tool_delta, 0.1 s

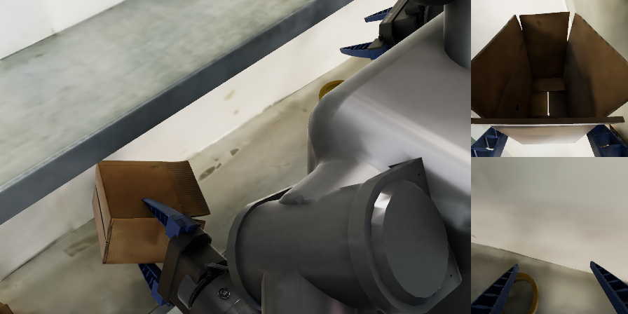R 231 656 842, -68 57 46, 54 -2 84, 101. L -131 672 426, -65 10 76, -24 91 -33, 82. Camera 788, 0 77 64, 100 0 0

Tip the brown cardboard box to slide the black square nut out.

L497493500500500513493
